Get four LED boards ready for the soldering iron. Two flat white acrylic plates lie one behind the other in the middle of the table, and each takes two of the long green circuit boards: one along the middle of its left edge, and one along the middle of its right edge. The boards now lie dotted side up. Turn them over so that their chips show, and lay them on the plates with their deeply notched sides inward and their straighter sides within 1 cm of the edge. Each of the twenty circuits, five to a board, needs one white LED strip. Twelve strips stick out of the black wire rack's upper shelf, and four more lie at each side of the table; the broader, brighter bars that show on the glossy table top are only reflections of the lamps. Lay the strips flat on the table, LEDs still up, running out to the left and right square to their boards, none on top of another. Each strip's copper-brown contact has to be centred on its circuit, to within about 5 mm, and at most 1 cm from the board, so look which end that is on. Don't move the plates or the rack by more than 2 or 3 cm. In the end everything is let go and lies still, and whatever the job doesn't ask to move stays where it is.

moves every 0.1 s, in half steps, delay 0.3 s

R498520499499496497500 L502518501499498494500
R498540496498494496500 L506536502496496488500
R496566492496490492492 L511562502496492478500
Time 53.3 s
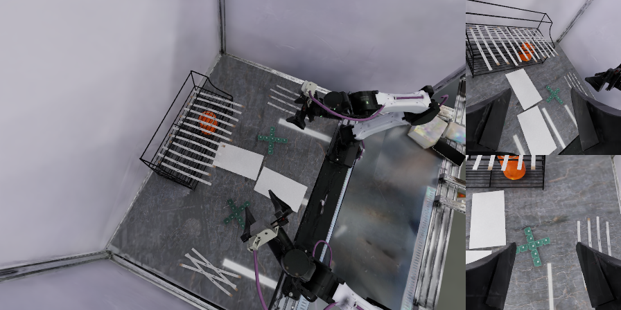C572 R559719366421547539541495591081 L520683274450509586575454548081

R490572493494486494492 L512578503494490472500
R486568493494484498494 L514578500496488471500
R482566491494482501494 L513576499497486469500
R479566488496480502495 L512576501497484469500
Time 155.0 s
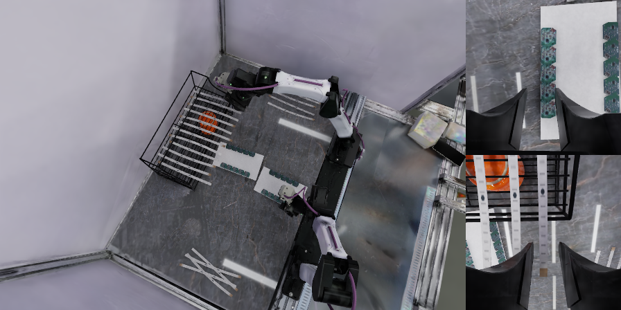C572 R507745385454587521540499592033 L553774284433565536548501588036

R499494502 L454444518
R500508500 L458440523502506501495
R500512500 L458442520500508500495
R500512500 L443430520502506501500
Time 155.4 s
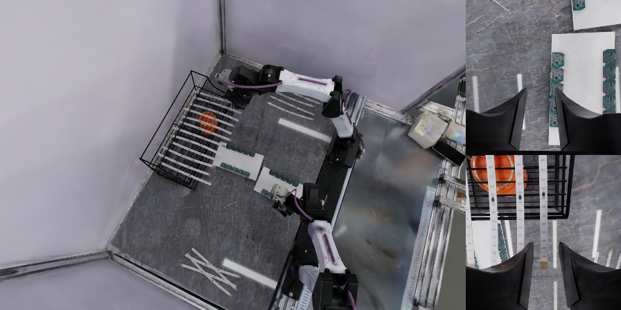C572 R506740385450584522540500592033 L544766284432565534545501589036

R500510500 L454438522504504501500
R500510500 L456436523504508501500
R500510500 L454438522502508501500
R500510500 L440428522503506499500
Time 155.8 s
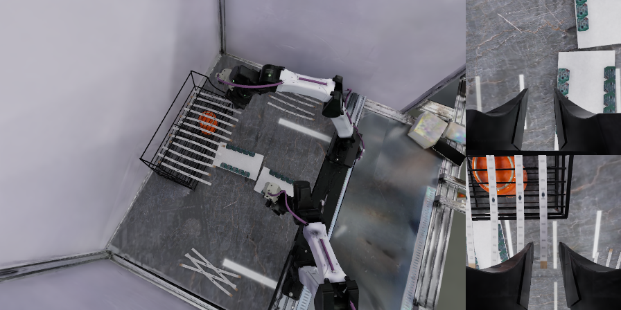C572 R506740385450584522540500592033 L536759284432565533545502589032

R500510500 L451434523506506502500
R500508500 L454434525506508502494
R500510500 L454436522503508502494
R500508500 L438424524504506501500
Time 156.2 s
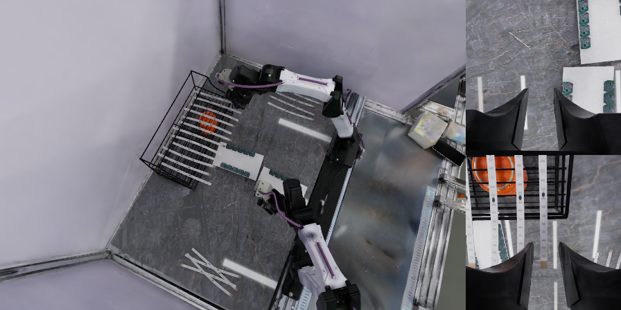C572 R506740385450584522540500592033 L528752284432566532544502590032

R500508500 L448436523506504502500
R500508500 L450446524503508502500
R500504500 L450454524500510500500
L436442527500508500500
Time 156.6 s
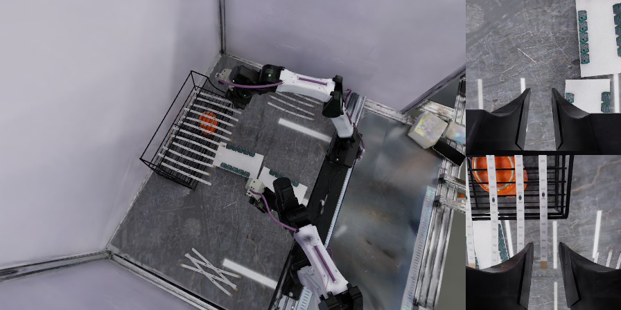C572 R506740385450584522540500592033 L519743284431565533544501590027

L420432533
L420436538504506501500
R500496500 L424448541504508501500
R500496500 L422460544503506499500
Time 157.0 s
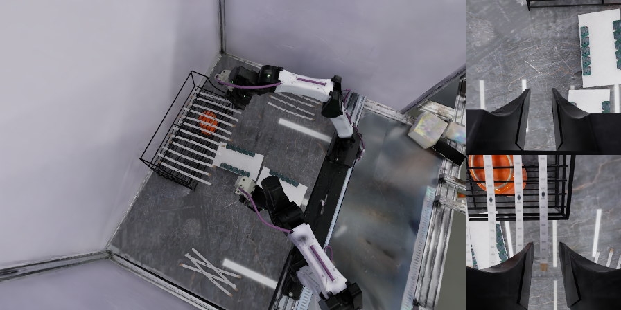C572 R506741385451585521540500592033 L511737285431565532544502590027

R499496502 L422464549502508501500
R499496502 L418464554503508502500
R499496502 L414470556505506503500
R500496500 L413476558505506503500
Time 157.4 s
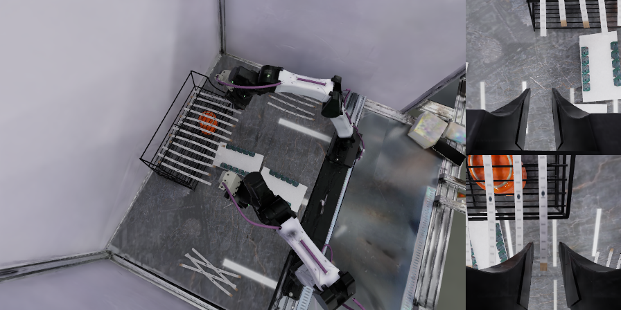C572 R506741385451585521540500592033 L498730288431565532543502590027

R498496499 L415480559505506503500
R498496499 L415486559505506503500
R498496499 L413490558506506502500
R498496499 L421490553506506502500
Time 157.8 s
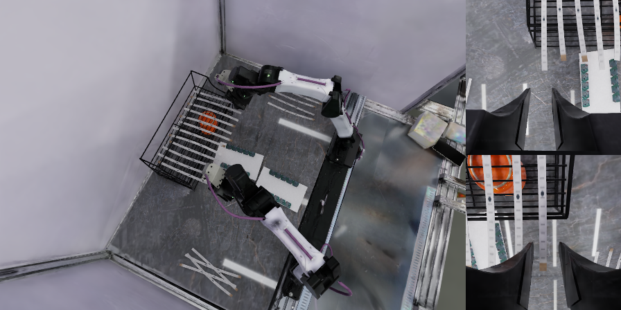C572 R506741386451585521540500592033 L486728293431565531543502590027

L421498553505506503500
R498496499 L424506553505506503500
L434506548505506503500
L438508545505506503500
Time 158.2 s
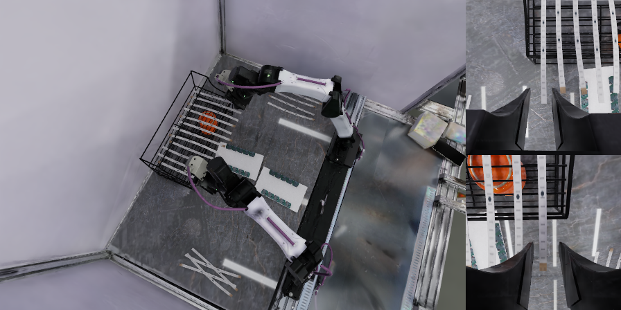C572 R506741386451585521540500592033 L473728299431566531543502590027

R498496499 L444506540505504503500
L449500540507504504500
L454500537507504504500
L462500532507504504500
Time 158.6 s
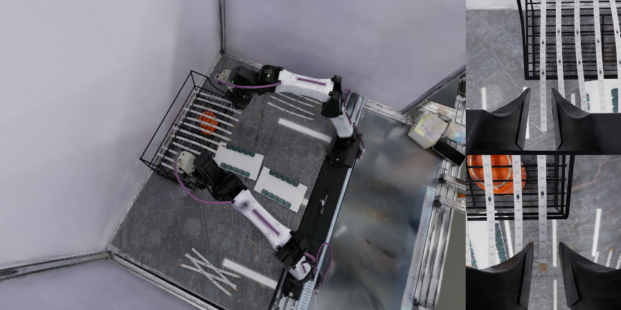C572 R506741386451585521540500592033 L464732304432566531543502590027

L472496527507504504500
L473494525507504504500
L474492524507504504500
L471492526507504504500
